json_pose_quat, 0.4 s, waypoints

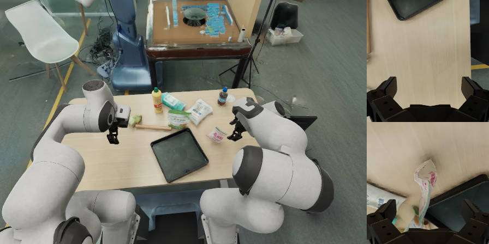R 410 -329 193, 21 41 -89, -96 28 -10, 85. L 326 244 305, 0 0 -100, -100 3 0, 85. Camera -145 -38 1111, 56 -3 -83, -2 -100 2
{"right": {"position": [0.410, -0.329, 0.193], "rotation": [0.213, -0.593, 0.770, 0.100], "gripper": 0.085}, "left": {"position": [0.326, 0.244, 0.305], "rotation": [0.003, 0.696, -0.718, 0.000], "gripper": 0.085}}

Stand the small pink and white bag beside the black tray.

{"right": {"position": [0.429, -0.292, 0.120], "rotation": [0.212, -0.596, 0.768, 0.101]}}
